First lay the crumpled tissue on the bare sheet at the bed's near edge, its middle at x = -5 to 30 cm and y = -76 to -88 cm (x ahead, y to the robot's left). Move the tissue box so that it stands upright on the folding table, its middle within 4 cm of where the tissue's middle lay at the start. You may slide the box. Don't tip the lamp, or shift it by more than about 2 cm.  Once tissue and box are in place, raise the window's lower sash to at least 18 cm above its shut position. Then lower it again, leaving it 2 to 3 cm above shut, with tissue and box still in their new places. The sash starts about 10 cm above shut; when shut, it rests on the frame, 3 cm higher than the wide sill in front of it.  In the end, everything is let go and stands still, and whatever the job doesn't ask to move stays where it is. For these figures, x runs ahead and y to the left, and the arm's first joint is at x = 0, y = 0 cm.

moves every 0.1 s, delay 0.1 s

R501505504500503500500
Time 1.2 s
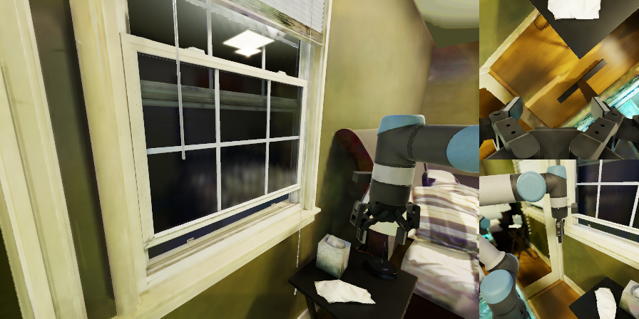C511 R590576359500600500600500495085

R502509507500506500500
R505523517500515500500
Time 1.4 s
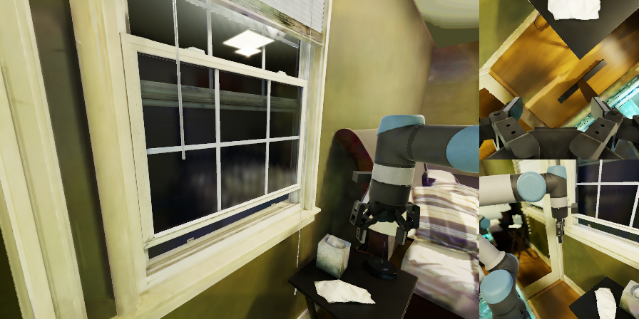C511 R590576360500600500600500494085

R508533524500521500500
R511548535499530500500
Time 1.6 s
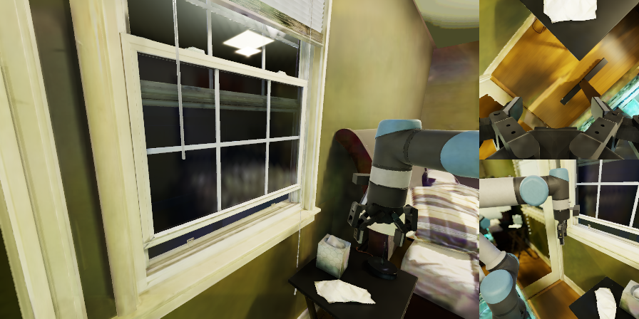C511 R591580363500600501599500485085

R513554539499534500500
R514559542499537500500
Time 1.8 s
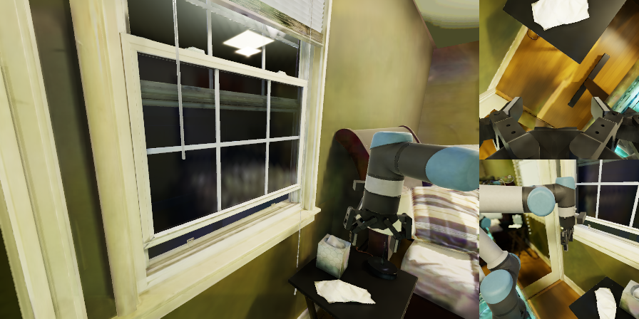C511 R592588370500600501594500467085

R514559542499537500500
R513559542499537500500
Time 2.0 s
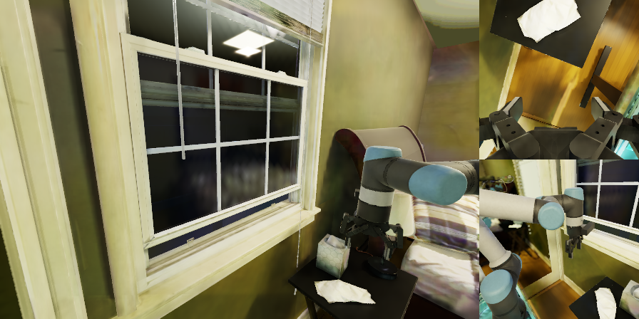C511 R595598378500600501584500446085

R513560542499537500500
R513560541499537500500
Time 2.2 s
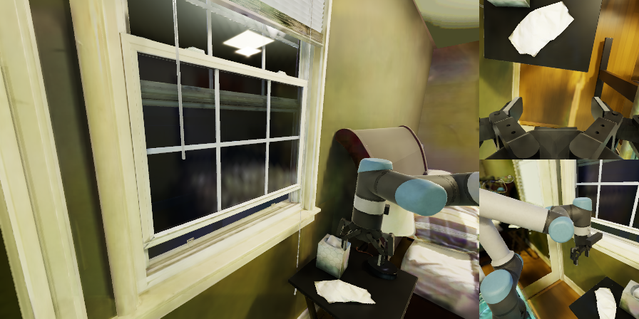C511 R597608386500600501569501428085

R514560541499537500500
R514559541499537500500
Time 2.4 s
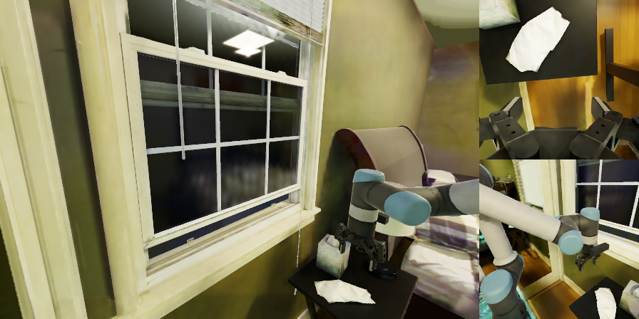C511 R599618394500600501551501414085

R514559540499537500500
R512552536499533500500
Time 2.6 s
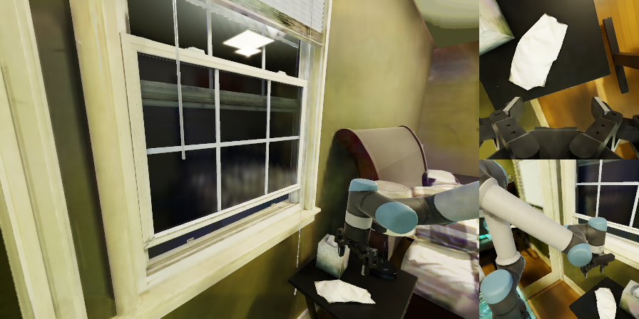C511 R602628402500600501530501405085

R511546532499529500500
R508532522499519500500
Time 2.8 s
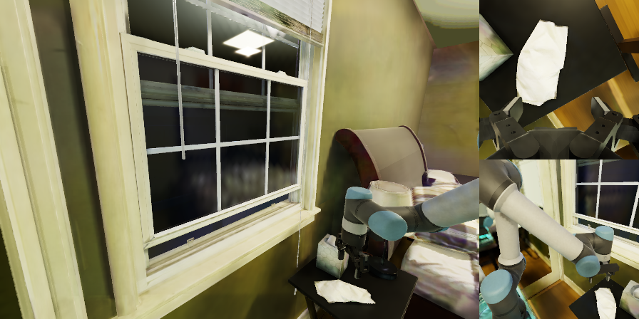C511 R604637409500600500510500400085

R506522514499513500500
R503510505500506500500
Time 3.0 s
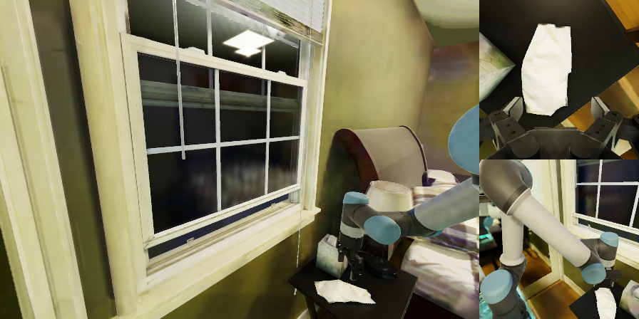C511 R605643413500600500498500400085

R501505502500503500500
hold
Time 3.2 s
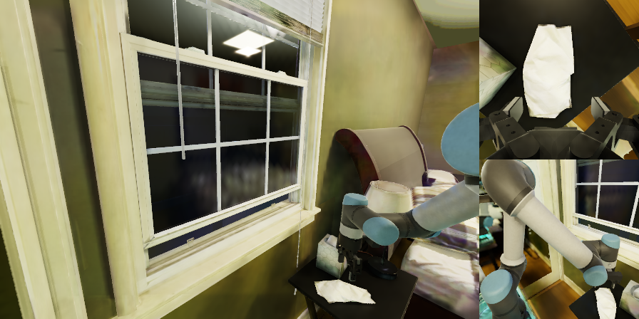C511 R605644414500600500494500400085

R500502498
R501502498
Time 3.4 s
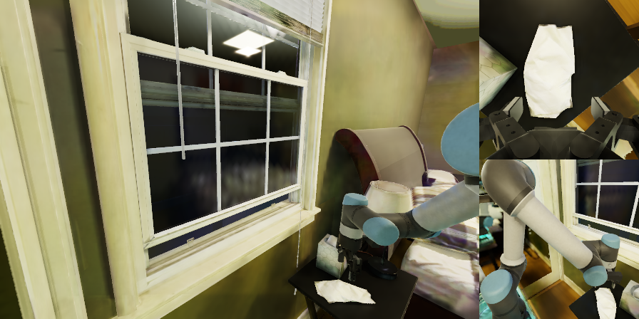C511 R605644414500600500494500400085

R500502498
R500501498
R500501498
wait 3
R502505498500500500493
R504509496500500500493
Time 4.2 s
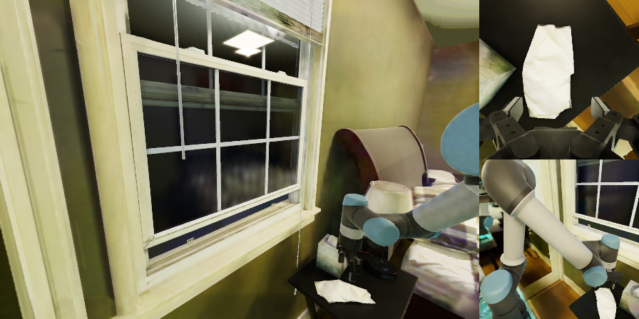C511 R606645414500600500494500400084

R510521490500500500475
R515529486500501500481
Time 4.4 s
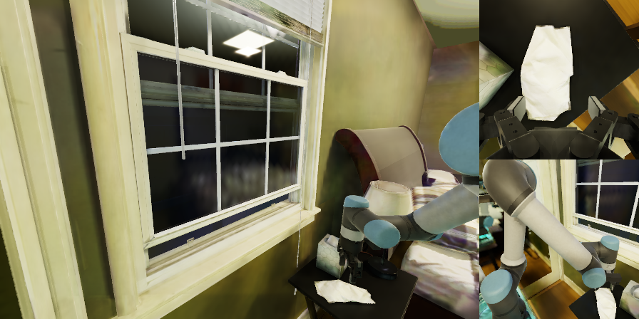C511 R606647413500600500494500400077

R518536483500501500464
R518536484500501500480
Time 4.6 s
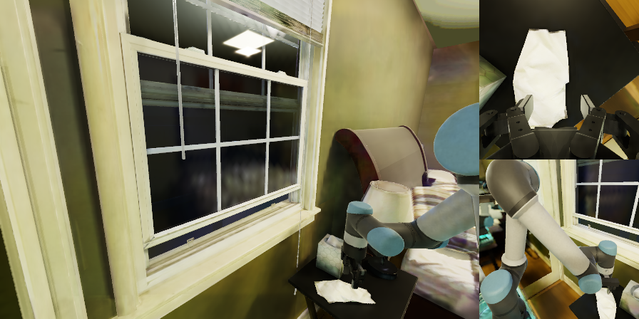C511 R609652410500600500494500400058

R513530488500500500478
R508524492500500500494
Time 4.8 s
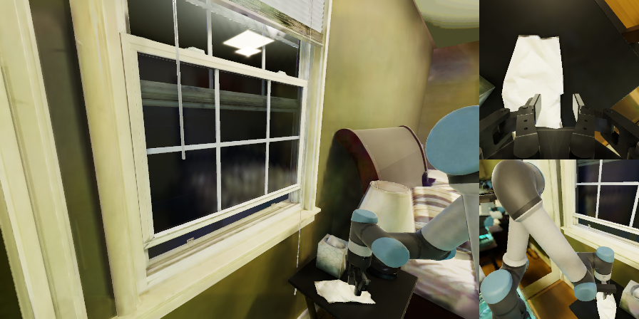C511 R612659407500600500493500400040

R503518497
R502518499
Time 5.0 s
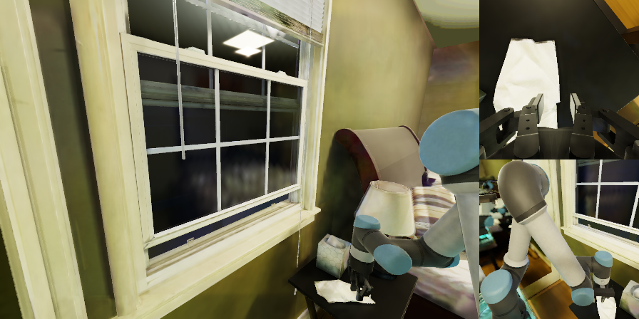C511 R613663406500600500493500400034

R501516500
R501514500
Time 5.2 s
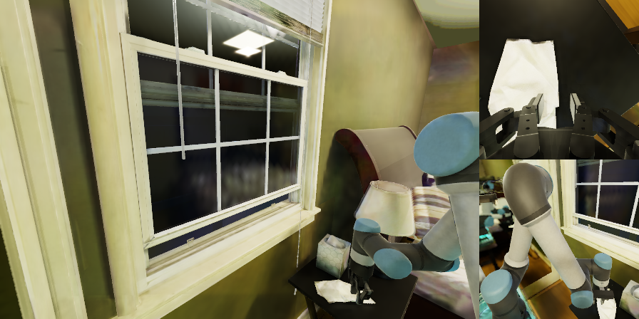C511 R614666406500600500493500400034

R500508500
R500504500
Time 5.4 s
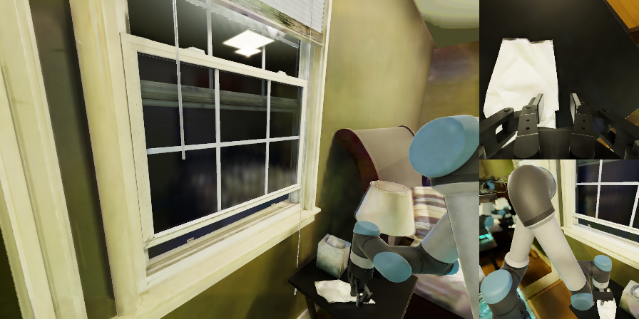C511 R614668406500600500493500400034

hold
hold
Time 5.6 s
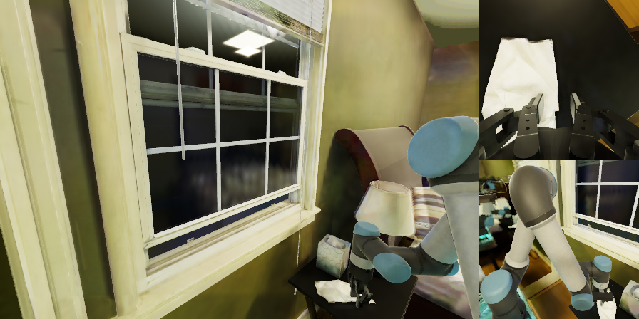C511 R614668406500600500493500400034

hold
R500500500500500500466
R500500500500500500466
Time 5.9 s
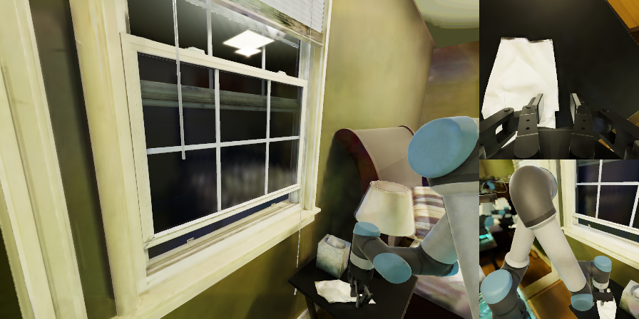C511 R614668406500600500493500400033

R500500500500500500469
R500500500500500500484
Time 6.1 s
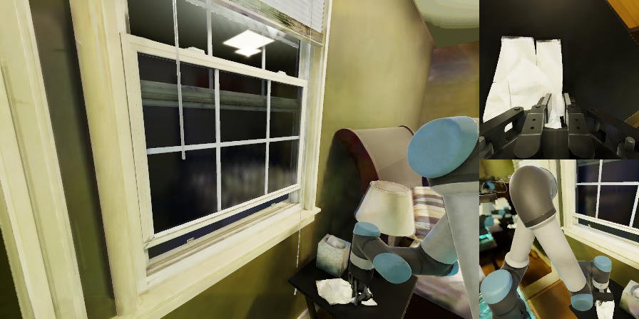C511 R614668406500600500493500400013

R500500500500500500491
R500500500500500500491
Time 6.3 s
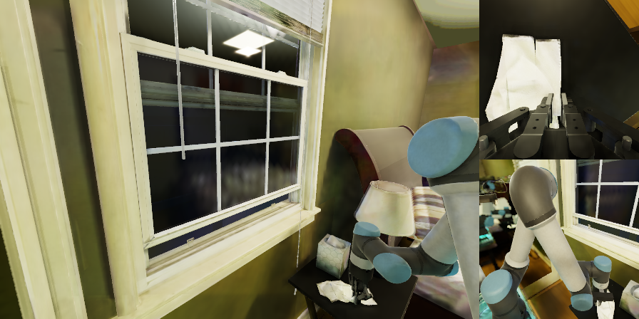C511 R614668406500600500493500400009

R500500500500500500491
hold
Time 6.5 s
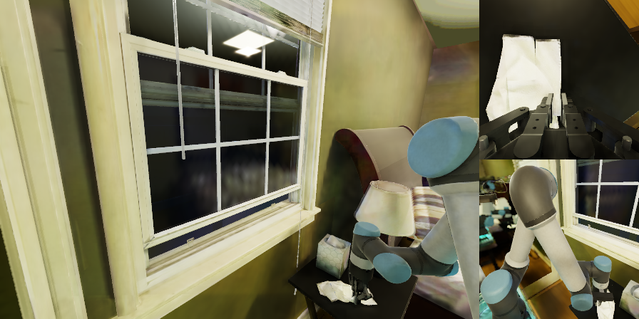C511 R614668406500600500493500400009

hold
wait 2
R500493500
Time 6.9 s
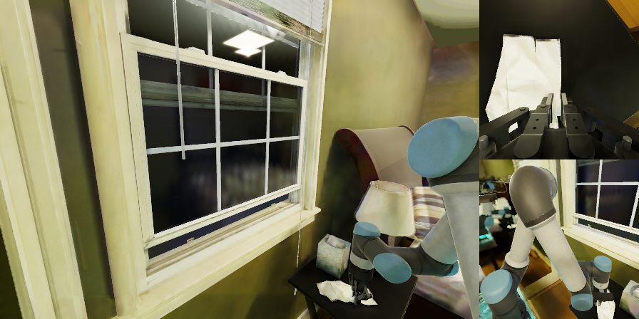C511 R614668406500600500493500400009

R500485500
R503467500
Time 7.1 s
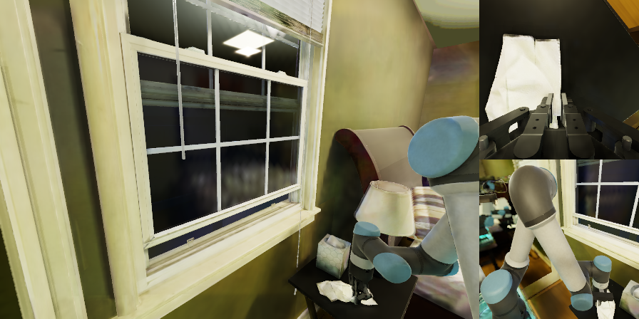C511 R614667405500600500493500400009

R507455501
R515447501
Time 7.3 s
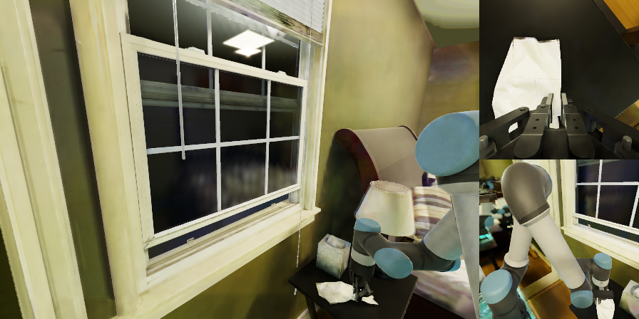C511 R614662405500600499493499400009

R520448501
R519459501
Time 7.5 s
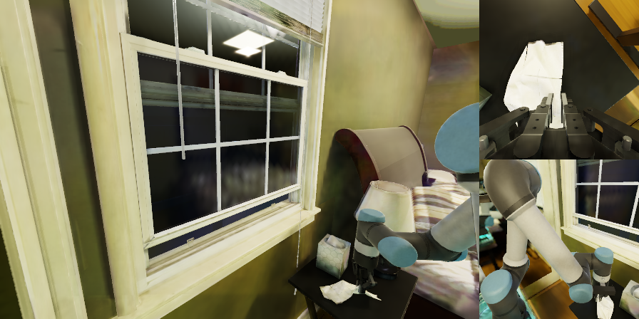C511 R617653404500600499493499400009

R513469502
R506485502
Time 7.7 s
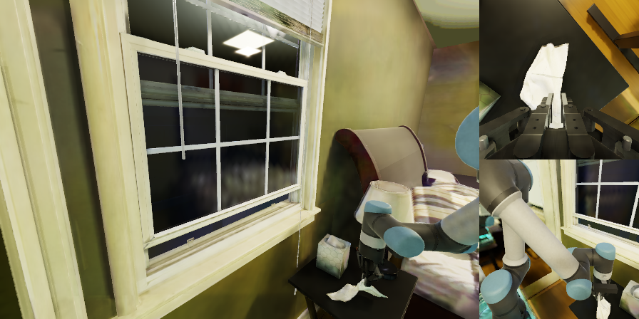C511 R620646404500600499493499400009

R503491502
R501497502
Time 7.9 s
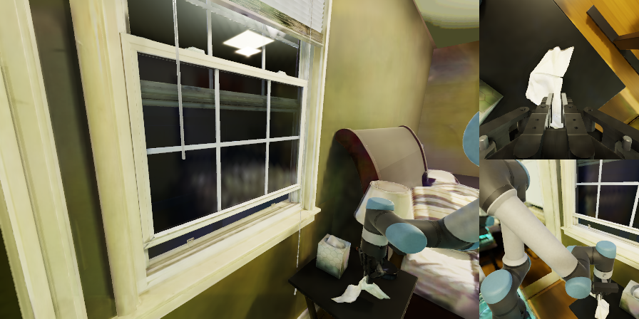C511 R621644404500600499493499400009

R501497502
R501497502
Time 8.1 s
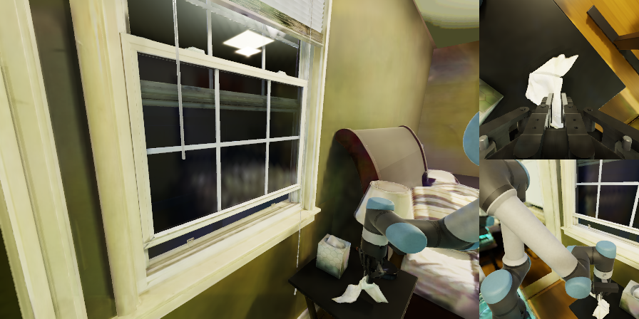C511 R621644404500600499493499400009

R501497502
R500498502
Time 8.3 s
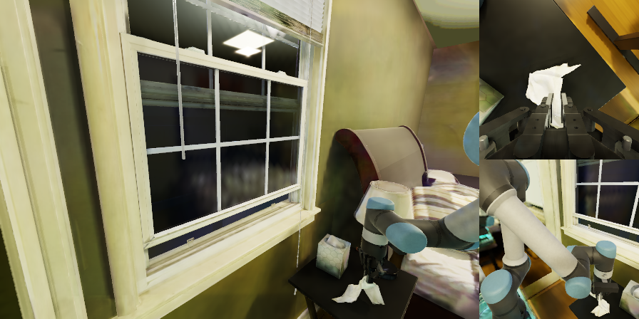C511 R621644404500600500493500400009

hold
hold
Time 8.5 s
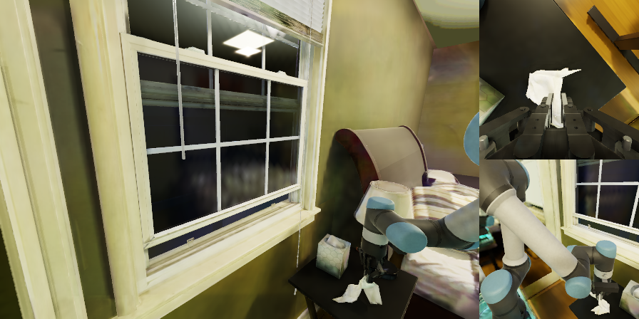C511 R621644404500600500493500400009

hold
hold
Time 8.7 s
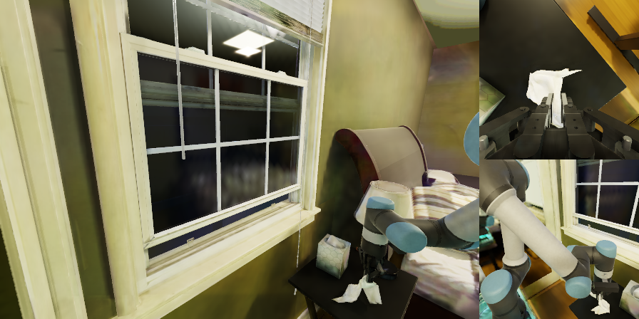C511 R621644405500600500493500400009

R507500499500497499491
R514500498500495499491
R534500495501488496491
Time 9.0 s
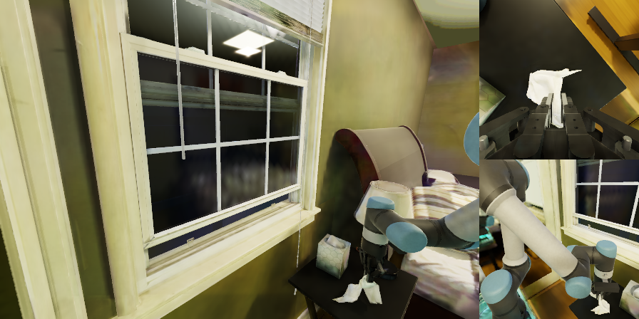C511 R622643405501600500495500400009

R549500493502483494491
R567500491503476492491
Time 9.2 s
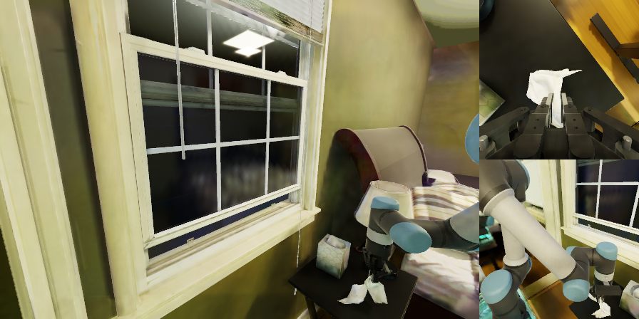C511 R628643404503600501502501400009

R573500490503473491491
R578500489503471490491
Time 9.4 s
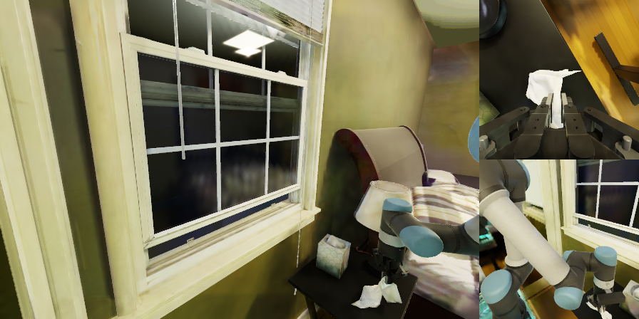C511 R640643403507600504518502402009

R578501489503471490491
R577501495503472490491
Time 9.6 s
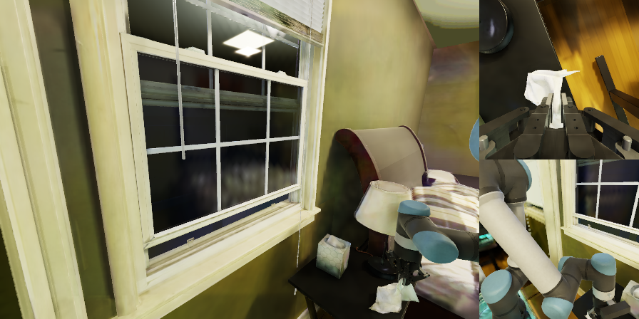C511 R654643401513599508535503407009

R575502500503472491491
R572504509503478491491
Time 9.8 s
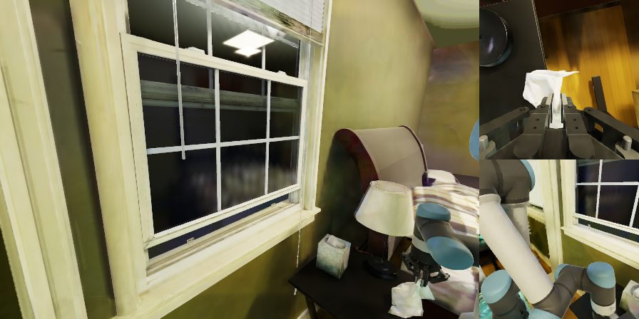C511 R668643401517598513551502414009

R570506515504485492491
R567507526505493493491
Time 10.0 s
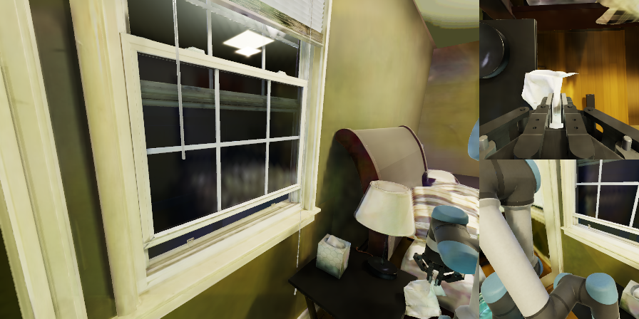C511 R681643403520596517563501422009

R566507533506495493491
R565508540506497493491
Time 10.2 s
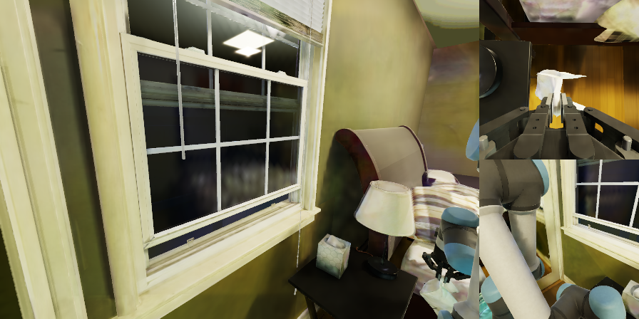C511 R694644407524595522566500425009

R564509543506497493491
R564509545506497493491
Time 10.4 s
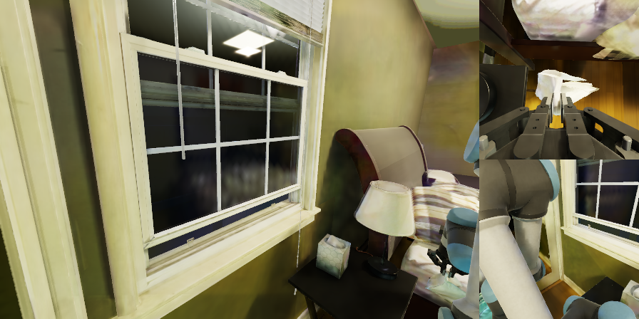C511 R705645415528592526568500426009

R563509545506496493491
R564508544506497494491
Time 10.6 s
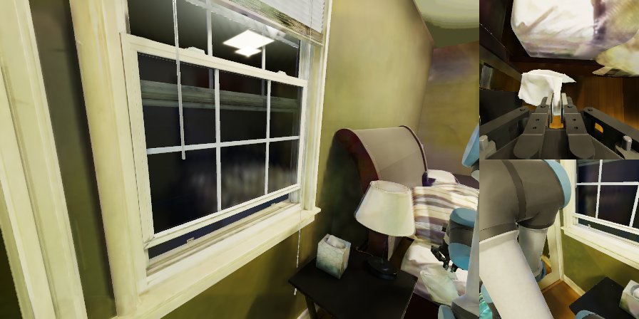C511 R717646423532590530569500428009

R564508544505498495491
R564508543504499496491
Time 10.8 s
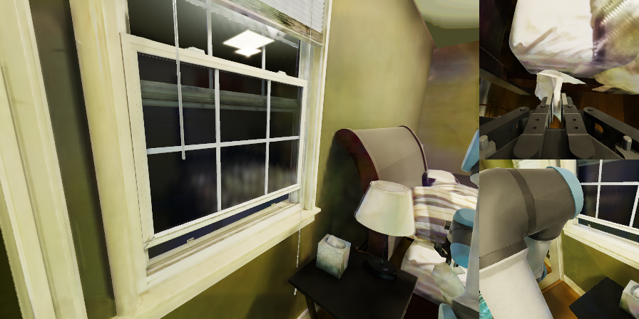C511 R728647431534587534570500429009

R564508543503499497491
R564508542502500498491
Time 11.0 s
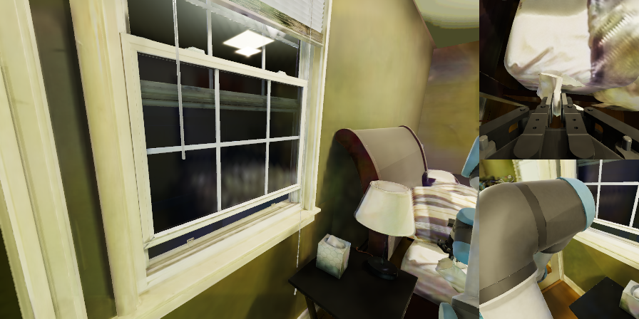C511 R740648439537585537571500430009

R565508542502500498491
R562509540502500498491
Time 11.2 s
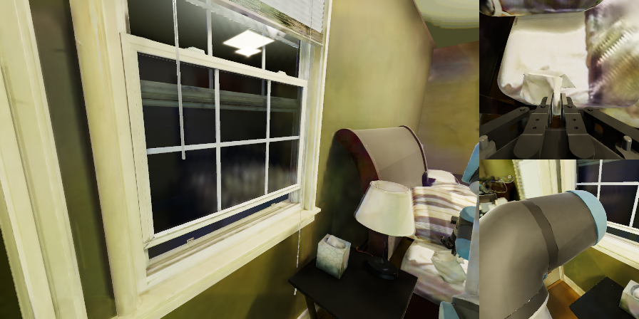C511 R752648447538584538571500430009

R561509539502500498491
R547514530
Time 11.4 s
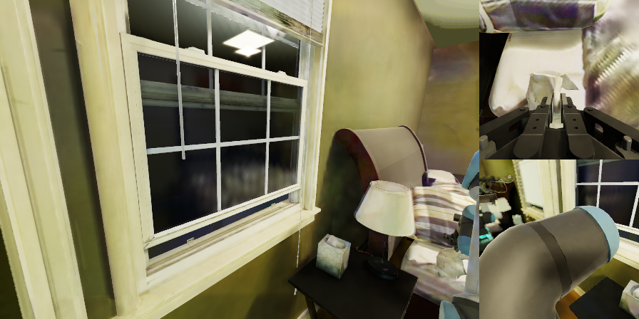C511 R763649455539583540571500430009

R535519521501500499491
R519526510
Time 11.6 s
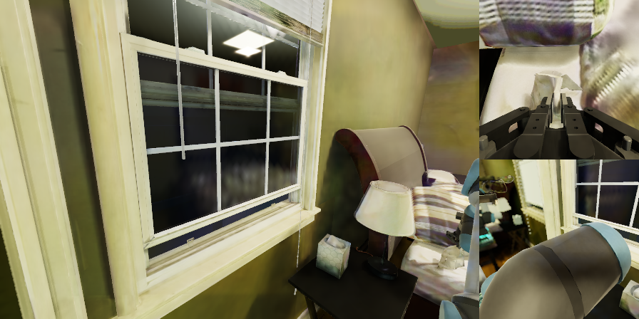C511 R772650460540582540571500429009

R514529506
R508534502
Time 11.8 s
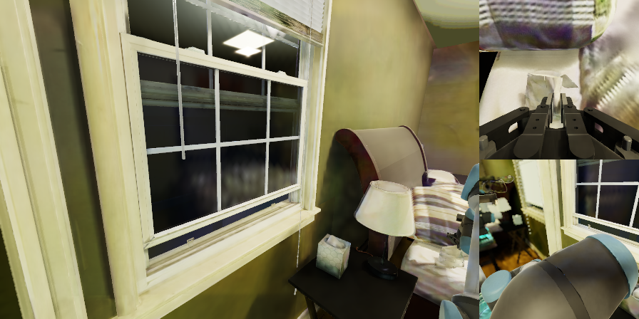C511 R775654462541582541571500430009

R506536500
R503533499
